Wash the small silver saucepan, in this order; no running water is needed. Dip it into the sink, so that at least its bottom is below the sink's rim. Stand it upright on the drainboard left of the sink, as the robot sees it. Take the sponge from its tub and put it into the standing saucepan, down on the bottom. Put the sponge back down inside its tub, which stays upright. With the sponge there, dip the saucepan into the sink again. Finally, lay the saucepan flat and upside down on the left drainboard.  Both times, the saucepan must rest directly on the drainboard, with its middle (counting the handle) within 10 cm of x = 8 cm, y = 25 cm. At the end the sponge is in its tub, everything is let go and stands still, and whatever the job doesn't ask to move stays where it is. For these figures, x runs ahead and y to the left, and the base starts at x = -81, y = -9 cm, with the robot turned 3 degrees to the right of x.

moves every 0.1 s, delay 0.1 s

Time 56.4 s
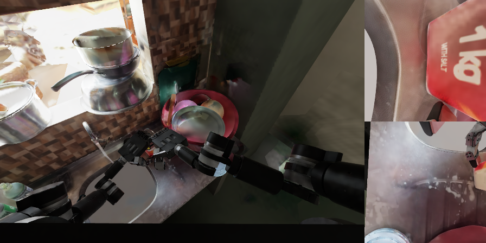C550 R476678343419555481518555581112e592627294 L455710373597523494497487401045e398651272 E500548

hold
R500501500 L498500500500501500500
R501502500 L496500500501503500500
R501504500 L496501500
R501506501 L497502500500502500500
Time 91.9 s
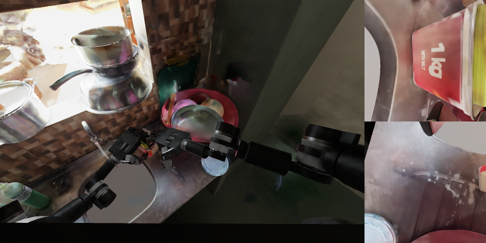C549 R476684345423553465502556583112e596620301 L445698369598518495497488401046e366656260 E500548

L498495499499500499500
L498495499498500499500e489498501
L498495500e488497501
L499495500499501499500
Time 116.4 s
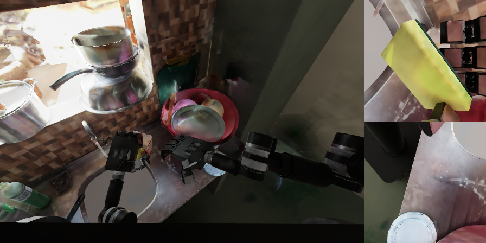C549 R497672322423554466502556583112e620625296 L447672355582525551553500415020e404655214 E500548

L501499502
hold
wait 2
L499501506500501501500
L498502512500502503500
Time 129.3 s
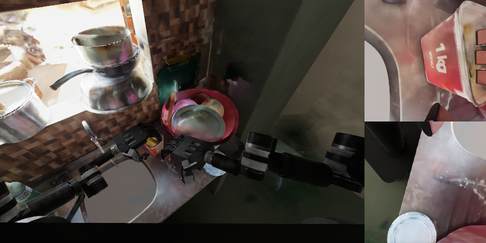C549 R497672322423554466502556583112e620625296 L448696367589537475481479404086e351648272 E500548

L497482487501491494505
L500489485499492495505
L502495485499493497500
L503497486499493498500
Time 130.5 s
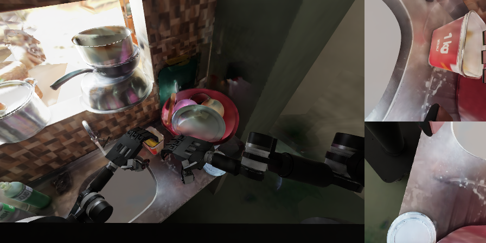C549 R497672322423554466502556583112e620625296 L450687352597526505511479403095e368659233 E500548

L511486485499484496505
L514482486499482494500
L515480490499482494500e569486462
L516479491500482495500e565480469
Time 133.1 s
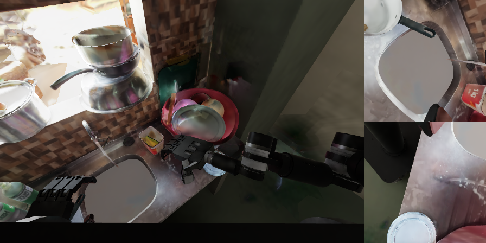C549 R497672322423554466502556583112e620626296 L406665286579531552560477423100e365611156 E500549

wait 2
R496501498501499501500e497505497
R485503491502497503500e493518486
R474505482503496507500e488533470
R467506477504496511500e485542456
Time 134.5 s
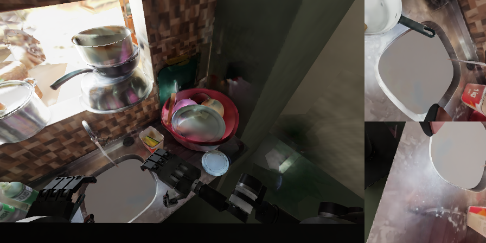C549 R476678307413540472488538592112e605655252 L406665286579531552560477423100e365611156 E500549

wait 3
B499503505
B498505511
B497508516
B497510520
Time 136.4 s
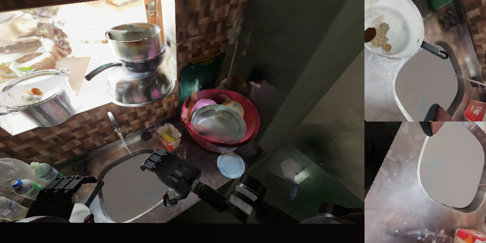C548 R477672309413540470486538592112e608649256 L408659286578531554562477425100e370606155 E500549

B498513525
B498513525
B498512524
B498512524
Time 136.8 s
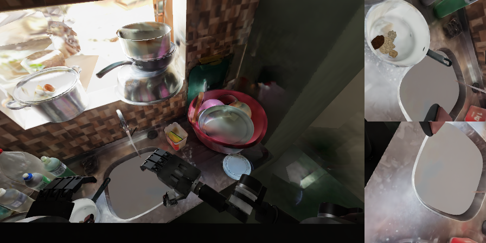C549 R481675308414540469485538591112e613652256 L413662283577531555563477426100e376608153 E500549

B498512525
B498512525
B498513525
B498513525
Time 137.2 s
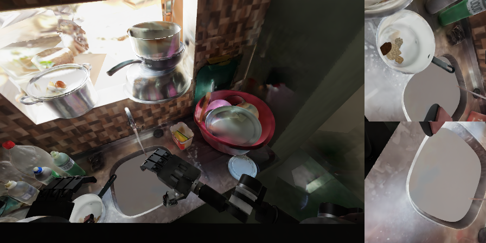C548 R479673310413540470486538592112e610650257 L410660286578531555562477425100e373607155 E500549

B498513524
B498512524
B498512524
B498512525
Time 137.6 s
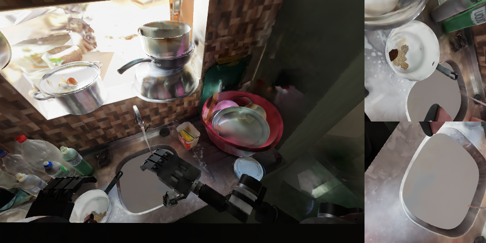C548 R478675305413540471486538592112e609652252 L409662282578531554562477425100e371608152 E500549

B498512525
B498512525
B498512525
B498512525
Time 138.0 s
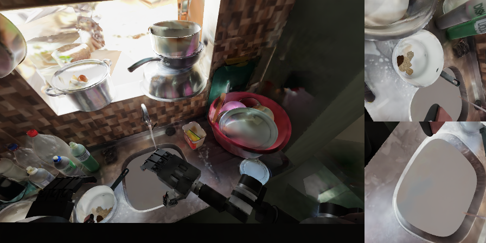C548 R478673310413540470486538592112e609650257 L409661286578531554562477425100e371607156 E500549

B499513525
B499513525
B499513524
B498512524
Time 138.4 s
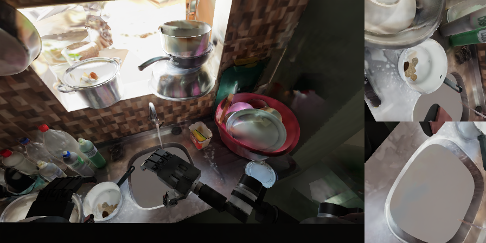C548 R478672307413540471487538592112e609649252 L409659284579531553561477424100e370606154 E500549

B498512524
B498512525
B498512525
B498512525
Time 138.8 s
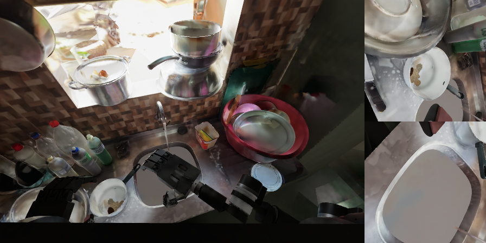C549 R478673302414540469485538591112e609650251 L409660278577531555562477425100e372607147 E500549

B498512525
B498512525
B498512525
B498512525
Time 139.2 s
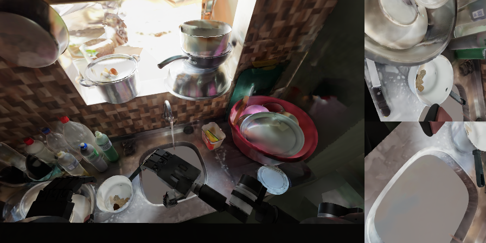C549 R478673309413540470485538592112e610651257 L410661285578531555562477425100e373607155 E500549

B498512525
B498512524
B497512525
B497512524
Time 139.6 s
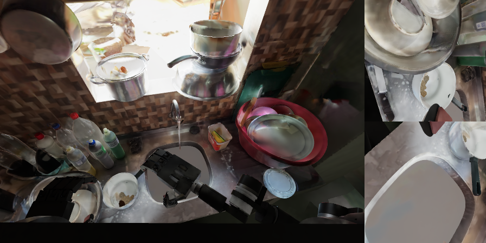C549 R476672307414540469485538591112e608649256 L408660283577531555563477426100e371606152 E500549

B497512525
B497512525
B496511525
B496511525
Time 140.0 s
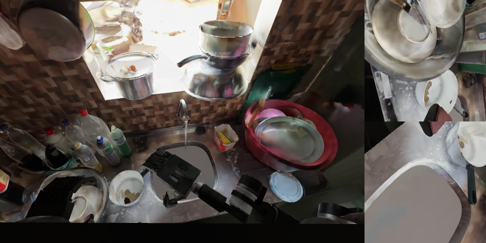C549 R476675306413540471486538592112e607652253 L407662283578531554561477425100e368608153 E500549

B496511525
B495512524
B495512524
B495512525
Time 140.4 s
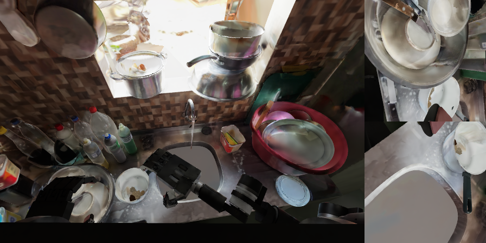C549 R480674307413540470485538592112e611651255 L412661283578531555562477425100e374608152 E500549

B495512525
B495512525
B495512525
B495511524
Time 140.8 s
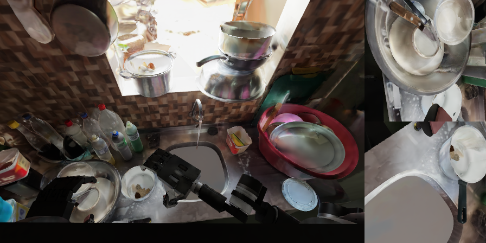C549 R479673308413540470486538592112e610650255 L410661284578531554562477425100e372607154 E500549

B495511525
B495511524
B495512525
B495512525
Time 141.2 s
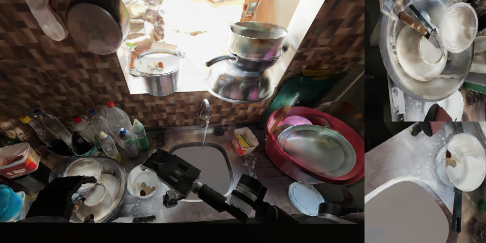C549 R484674304413540470486538592112e615651252 L415662281578531555562477425100e378608150 E500549

B495512525
B495512525
B495512525
B495512524
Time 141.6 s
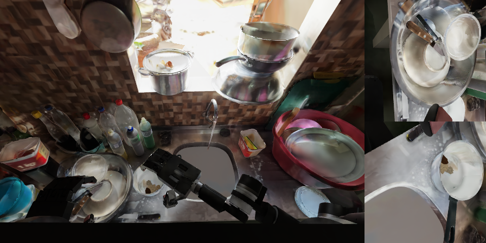C549 R477676309413540470486538592112e608653257 L409664286578531555562477425100e371610155 E500549

B495512524
B496509519
B497507513
B498504508
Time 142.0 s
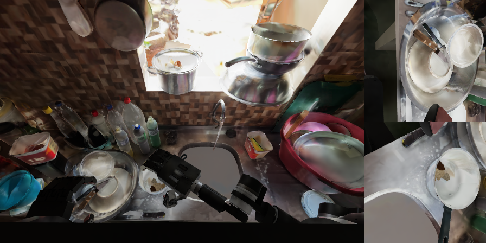C549 R478674309413540471486538592112e609651255 L409662286578531554561477424100e371608156 E500549

B498503505
hold
hold
hold
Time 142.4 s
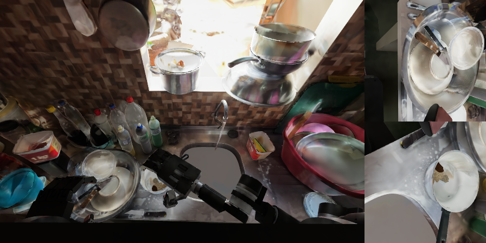C549 R483676306413540471486538592112e615652255 L414664283578531554561477424100e376610152 E500549

hold
R498505502500496500481
R495510505500492500481
R495512507501491500500
R497509505501494500500
R497509505500495499484
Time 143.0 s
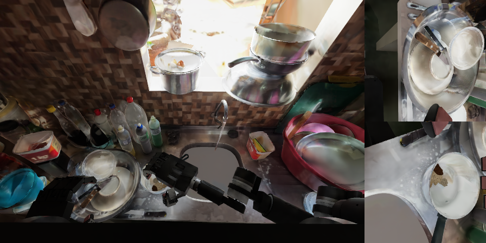C549 R481680307417539461476537590092e617648267 L414664282578531554561477425100e376610152 E500549

R495510505500493500484
R494511507501491500500
R496509506500494499500
R496508506500494499483
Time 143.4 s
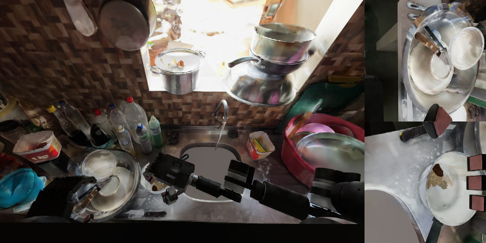C549 R479684309421540453467538587076e617641279 L414664282578531554561477425100e376610152 E500548

R495510504500492500483
R495511507501492500500
R496508505501494500500
R496509505501495500489
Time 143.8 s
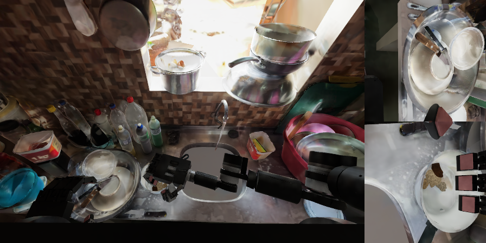C549 R477688311426539445459538583058e614634289 L414664283578531554561477424100e376610152 E500548

R496511504500494500488
R496512504501494499500
R497508504501496499500
R498509502
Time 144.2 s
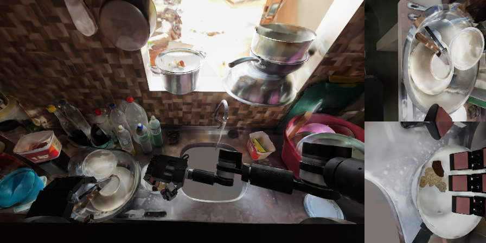C549 R475693312431539439452538579045e609629293 L414664283578531554561477424100e376610152 E500548

R499513501
R499514500
R500509500
R500510500
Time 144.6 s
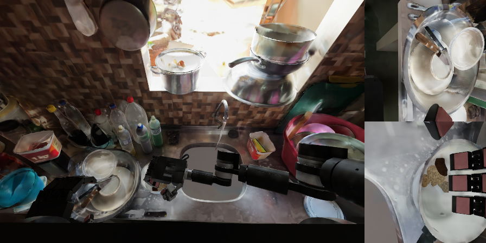C549 R475697313431540439452538579046e607630293 L414664283578531554561477424100e376610152 E500548

R500513500
R499514499
R499510499
R500510500
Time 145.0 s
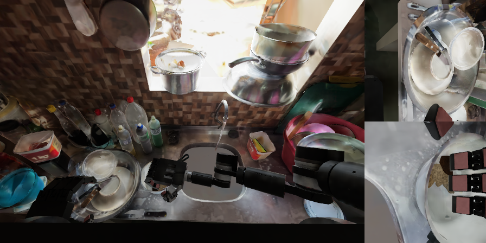C549 R475702313431540439452538579046e604631291 L414664283578531554561477424100e376610152 E500548

R500512500
R499514500
R499510500
R497506500500500500490
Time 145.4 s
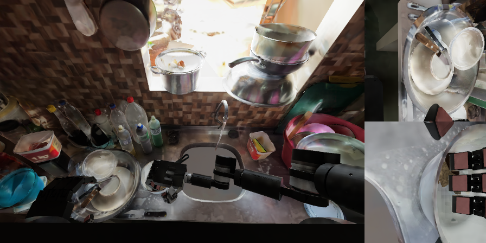C549 R475707313431540439452538579046e601632289 L414664283578531554561477424100e376610152 E500548

R495505500500500500490
R493503500500500500490
R492501500500500500487
R492500500500500500492
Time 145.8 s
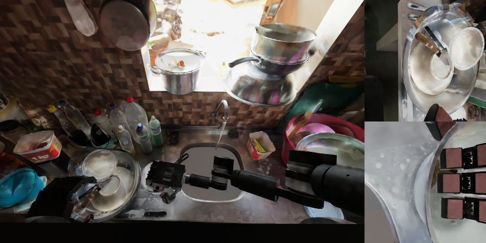C549 R473709313431540439452538579022e597632288 L414664283578531554561477424100e376610152 E500548

R492501501500500500490
R492501501500500500496
R492500500500500500495
R495500500
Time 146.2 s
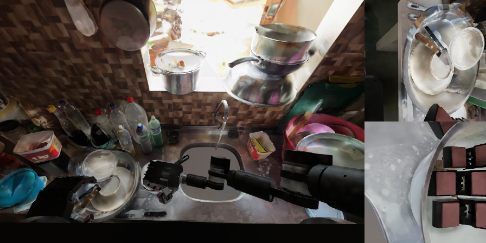C549 R469709313431540439452538579005e592631287 L414664283578531554561477424100e376610152 E500548

R496500500500500500496
R501500500
R506499499
R511498499
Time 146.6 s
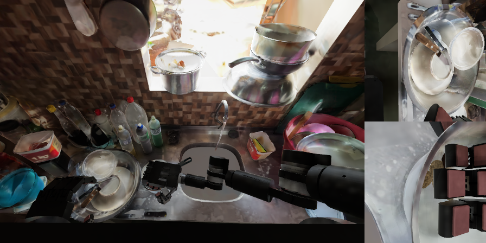C549 R469709313431540439452538579000e592631287 L414664283578531554561477424100e376610152 E500548

R513497498
R510499499
R510489499
R512477498
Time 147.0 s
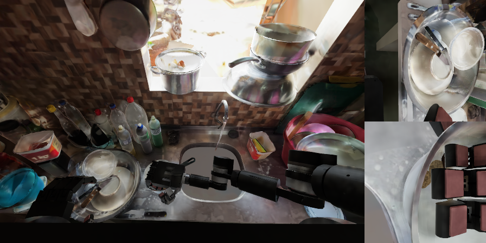C549 R473707312431540439452538579000e599632289 L414664283578531554561477424100e376610152 E500548

R513468498
R512463498
R508478500
R503495501
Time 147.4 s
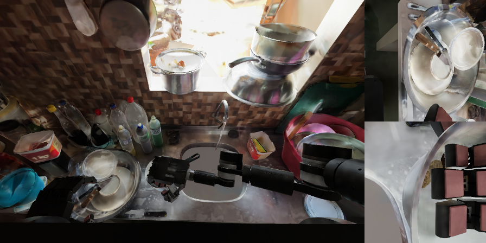C549 R478694312431540439452538579000e611630293 L414664283578531554561477424100e376610152 E500548

hold
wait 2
R503499500499501502500e505505496
R512498502498506505500e518517483
R527500508497513506500e533529467
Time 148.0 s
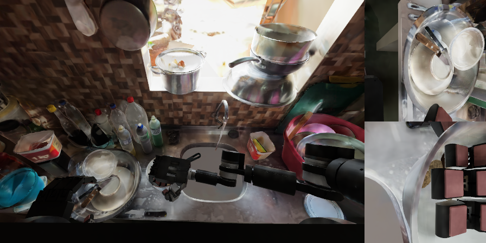C549 R480693312428537442453536581000e617633288 L414664282578531554561477425100e376610152 E500548

R545503516496519506500e545534452
R564507523498522505500e552532441
R579512525500522501500e554525437
R583514522502520498500e549515441
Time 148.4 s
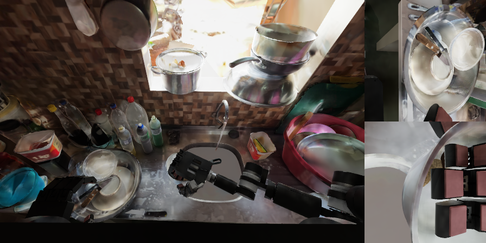C549 R505695322411531466478535591000e634644269 L414664283578531554561477424100e375610153 E500548

R572513515503516496500e539507452
R546509507501509497500e524502470
R518503501500503499500e509500488
R504501500
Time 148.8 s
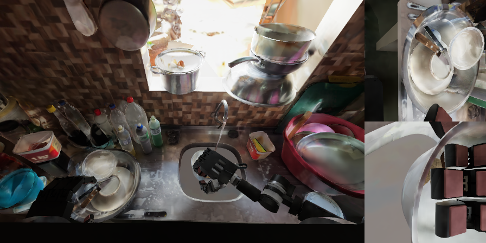C549 R526698326409536481493533594000e646647254 L414664283578531554561477424100e376610152 E500548

hold
hold
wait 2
R500506500
R500512500
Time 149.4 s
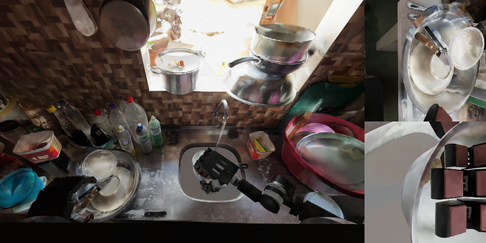C549 R526699326409536481493533594000e646648254 L414664283578531554561477424100e376610152 E500548

R499514500
R499511500
R499510500
R500512500
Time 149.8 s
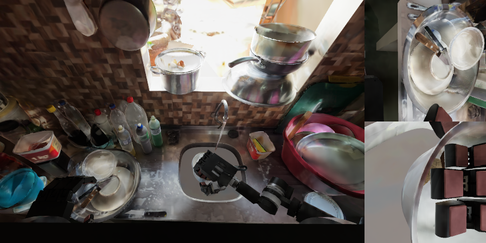C549 R526705326409536481493533594000e644648254 L414664283578531554561477424100e376610152 E500548

R500514500
R499511500
R499510500
R499513500
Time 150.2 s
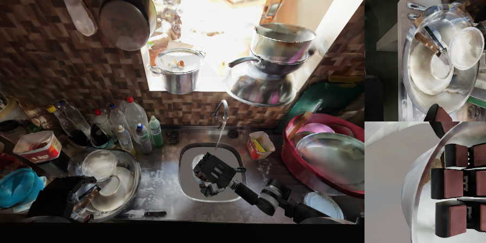C549 R526709325409536481493533594000e643649254 L414664283578531554561477424100e376610152 E500548

R500514500
R500510500
R499510500
R499513500
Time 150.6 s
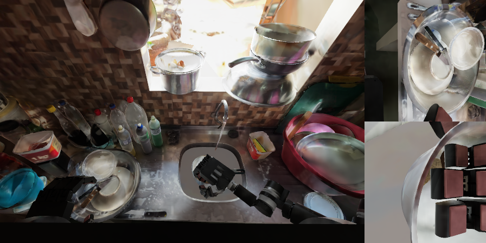C549 R526715325409536481493533594000e640649255 L414664283578531554561477424100e376610152 E500548

R499514500
R499511500
R499481500
R500454500
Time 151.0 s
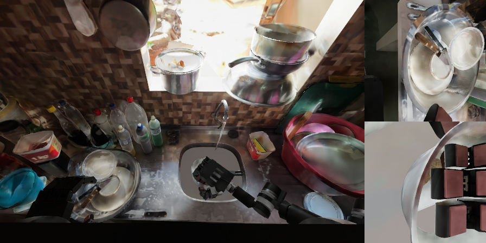C549 R525717325409536481493533594000e638650255 L414664283578531554561477424100e376610152 E500548

R501446500
R500446500
R500469500
R500492500
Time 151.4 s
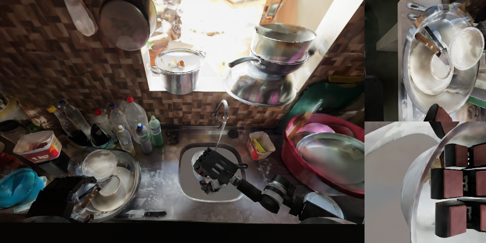C549 R525696325409536481493533594000e647647254 L414664283578531554561477424100e376610152 E500548

hold
hold
R496498498497500502500e498501500
R483492492490502509500e491504497
R467481486482504519500e481509492
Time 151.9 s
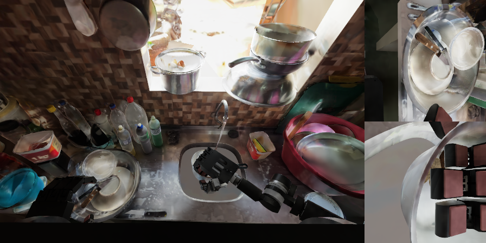C549 R522694324406529480492539592000e644649252 L414664283578531554561477424100e376610152 E500548

R455469482473506528500e472512487
R450457484467508534500e465514482
R450446489462509540500e458514478
R456439499460511544500e454512476
